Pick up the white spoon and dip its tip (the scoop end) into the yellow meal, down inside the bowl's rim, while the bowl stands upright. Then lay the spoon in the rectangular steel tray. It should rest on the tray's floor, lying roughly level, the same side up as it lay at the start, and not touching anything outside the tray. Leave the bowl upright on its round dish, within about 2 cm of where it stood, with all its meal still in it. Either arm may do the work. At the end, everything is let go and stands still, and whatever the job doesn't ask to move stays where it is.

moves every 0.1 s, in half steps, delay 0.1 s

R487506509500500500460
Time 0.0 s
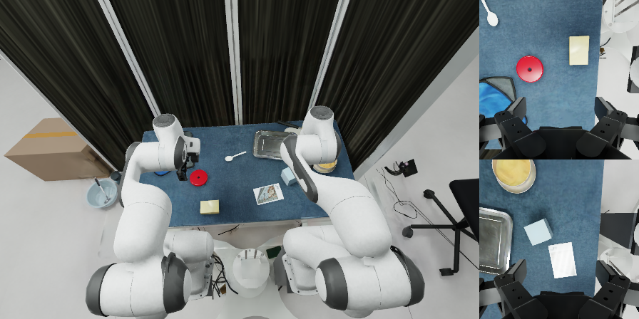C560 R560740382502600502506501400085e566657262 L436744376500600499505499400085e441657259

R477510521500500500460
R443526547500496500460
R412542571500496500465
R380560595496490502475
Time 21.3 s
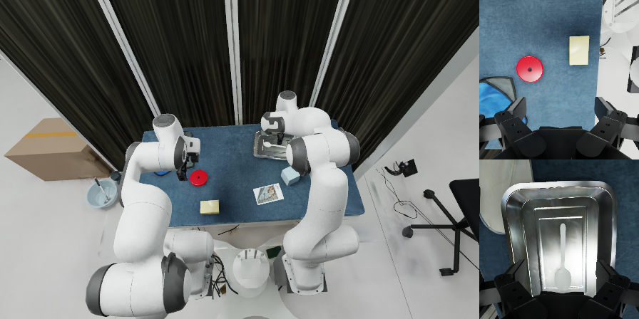C560 R548794453501600500482500402085e559670353 L436744376500600499505499400085e441657259

R496442492
R496474494
R496494494
R496504496
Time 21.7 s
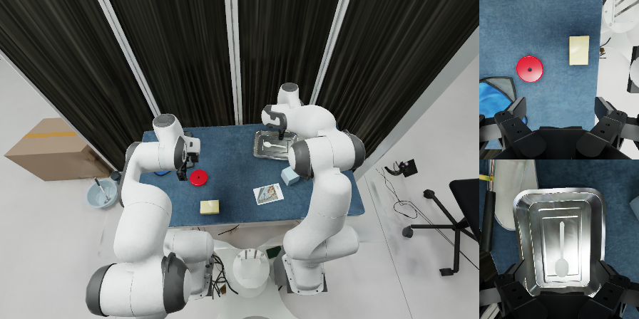C560 R549784452501600500482500402085e560665348 L436744376500600499505499400085e441657259

R496506498
R496504500
R496502502
R496502502
hold
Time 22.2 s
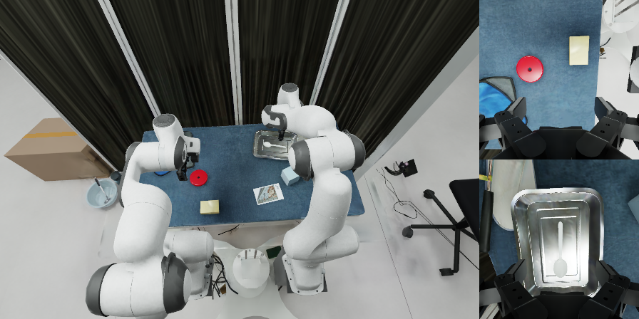C560 R548784452501600500482500402085e560665347 L436744376500600499505499400085e441657259

hold
hold
hold
hold
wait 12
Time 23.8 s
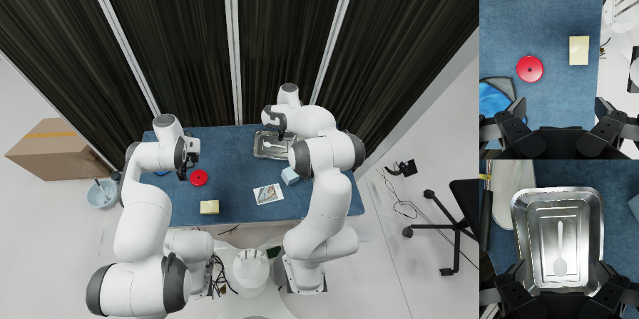C560 R548785452500600499482500402085e560665348 L436744376500600499505499400085e441657259

hold
hold
hold
hold
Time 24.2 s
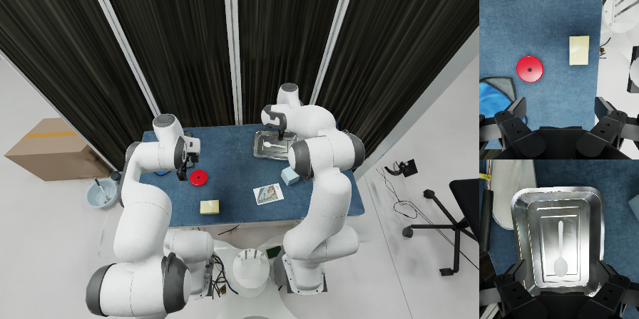C560 R548785452500600499482500402085e560665348 L436744376500600499505499400085e441657259

hold
hold
hold
hold
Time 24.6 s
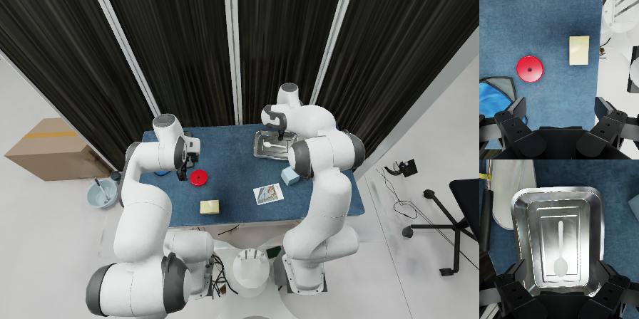C560 R548785452500600499482500402085e560665348 L436744376500600499505499400085e441657259

hold
hold
hold
hold
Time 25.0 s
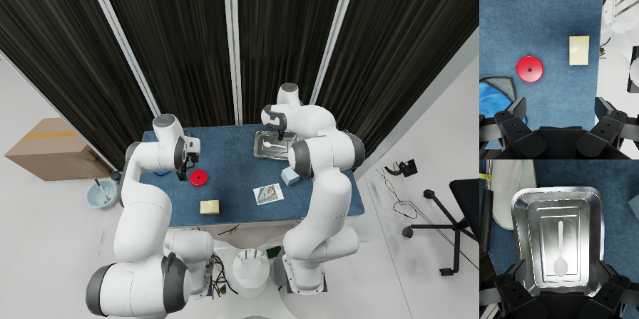C560 R548785452500600499482500402085e560665348 L436744376500600499505499400085e441657259

done
